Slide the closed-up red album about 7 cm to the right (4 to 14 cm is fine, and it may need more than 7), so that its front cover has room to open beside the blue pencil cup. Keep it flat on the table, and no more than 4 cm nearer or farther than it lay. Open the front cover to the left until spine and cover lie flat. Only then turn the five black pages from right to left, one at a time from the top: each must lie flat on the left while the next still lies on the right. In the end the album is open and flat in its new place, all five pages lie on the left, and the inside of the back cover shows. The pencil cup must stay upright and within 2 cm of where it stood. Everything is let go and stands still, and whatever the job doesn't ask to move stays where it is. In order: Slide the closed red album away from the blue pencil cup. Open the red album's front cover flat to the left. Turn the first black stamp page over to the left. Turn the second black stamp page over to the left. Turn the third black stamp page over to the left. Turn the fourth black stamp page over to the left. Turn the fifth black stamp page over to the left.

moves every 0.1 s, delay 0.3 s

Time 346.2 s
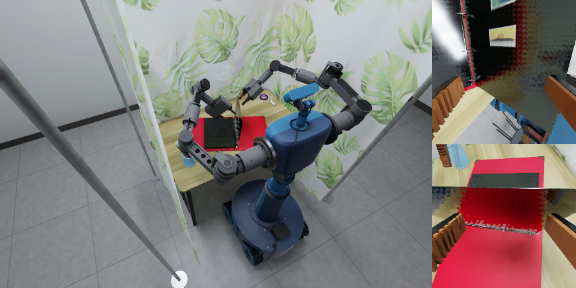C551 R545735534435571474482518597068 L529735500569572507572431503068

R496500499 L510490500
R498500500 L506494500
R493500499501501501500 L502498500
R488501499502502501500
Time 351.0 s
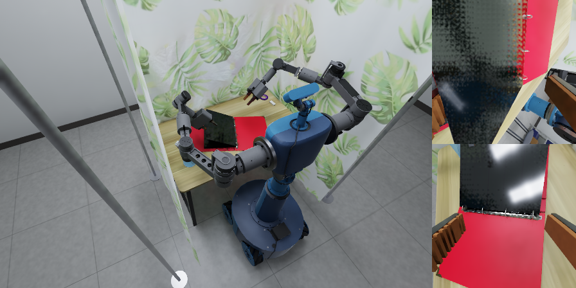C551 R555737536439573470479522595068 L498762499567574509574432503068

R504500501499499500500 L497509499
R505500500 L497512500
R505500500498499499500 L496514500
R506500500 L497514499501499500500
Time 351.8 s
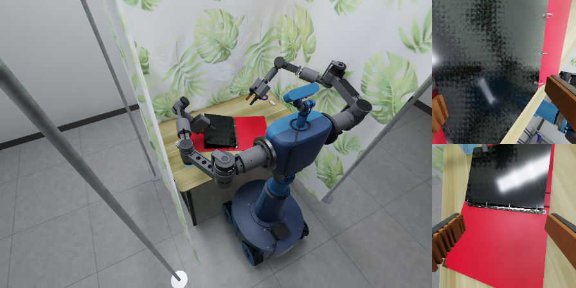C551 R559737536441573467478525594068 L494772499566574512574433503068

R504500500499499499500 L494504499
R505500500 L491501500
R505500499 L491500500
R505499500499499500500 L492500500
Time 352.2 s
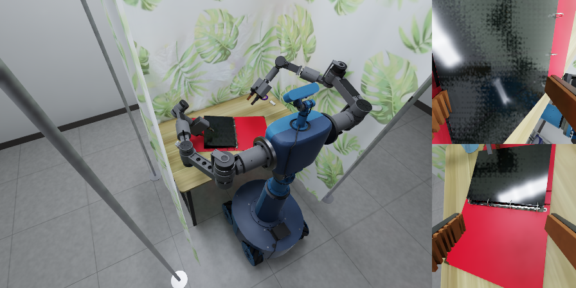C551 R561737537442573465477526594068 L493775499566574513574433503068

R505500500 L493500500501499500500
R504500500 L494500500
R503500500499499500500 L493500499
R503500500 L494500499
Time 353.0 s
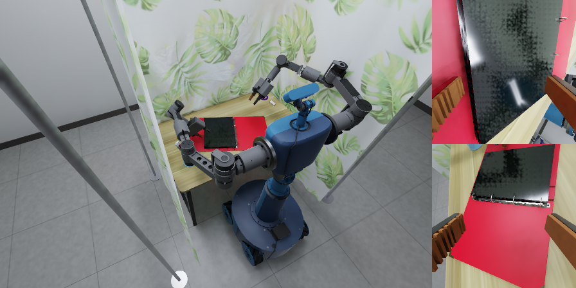C551 R564737536443573462475528593068 L486776498566574514574433503068

R503499499 L500498500
R503500500 L501498500
R503500500499499500500 L501498500
R503499500 L500498500
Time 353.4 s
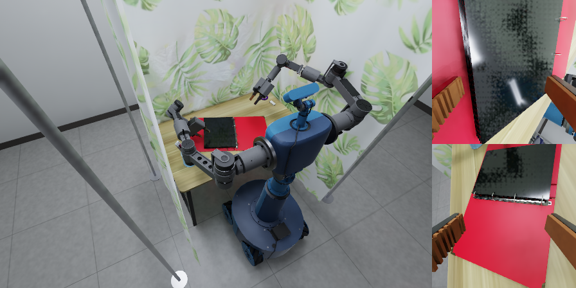C551 R566737536444573461474530592068 L487775498566574514574433503068

R502500500 L500498500
R502500499 L500498500
R502500499 L500498500
R503499500499500500500 L500498500
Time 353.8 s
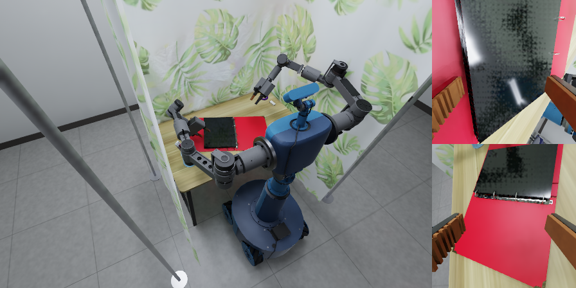C551 R567737536444573460473530592068 L487774498566574514574433503068

R503499501 L500498500
R502500500 L501498500
R502500500499499500500 L501498500
R503500500 L500498500
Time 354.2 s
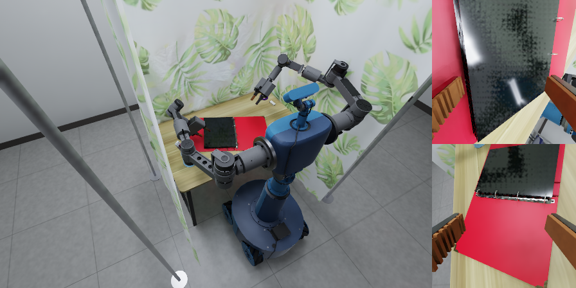C551 R568737536444572459473531591068 L487774498566574514574433503068

R502500499 L500498500
hold
hold
hold
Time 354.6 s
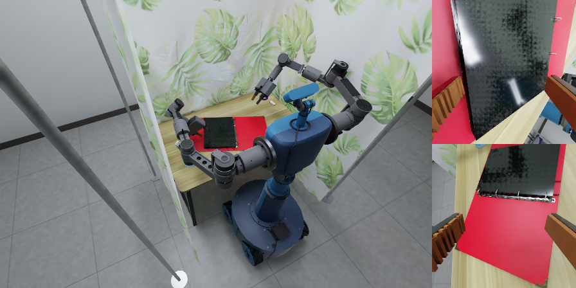C551 R569737536445572458472532591068 L487773498566574514574433503068

hold
L509479500
L518458501
L519451501
L520451501
L511472500
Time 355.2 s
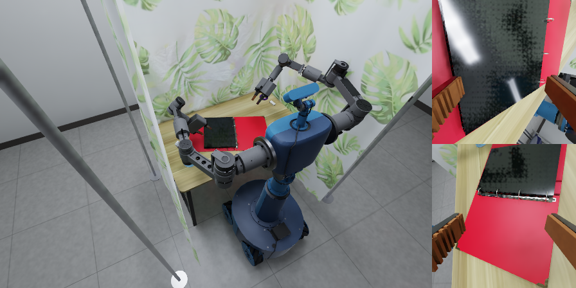C551 R569737536445572458472532591068 L491764498566574514574433503068

L502493500
hold
hold
hold
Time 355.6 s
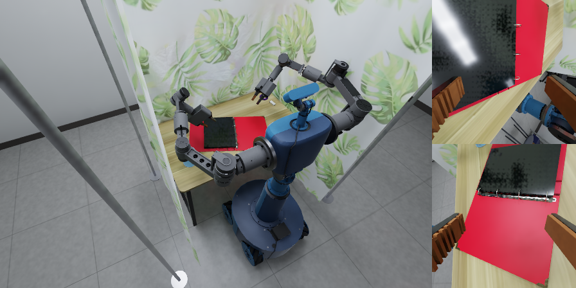C551 R569737536445572458472532591068 L496751499566574514574433503068

hold
hold
hold
hold
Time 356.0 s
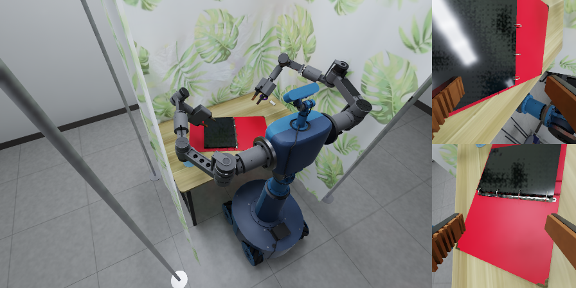C551 R569737536445572458472532591068 L496751499566574514574433503068

hold
hold
hold
hold
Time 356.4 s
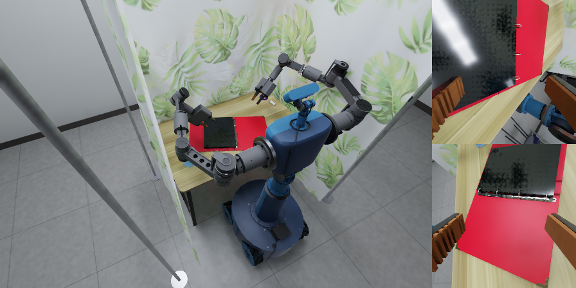C551 R569737536445572458472532591068 L496751499566574514574433503068

hold
hold
hold
hold
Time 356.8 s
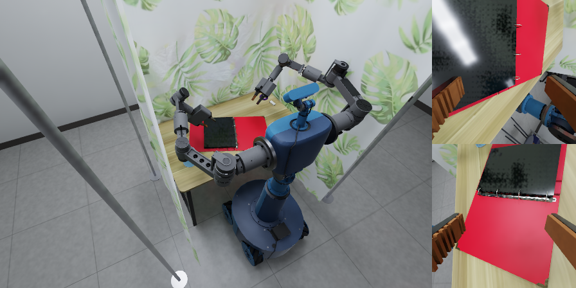C551 R569737536445572458472532591068 L496751499566574514574433503068

done
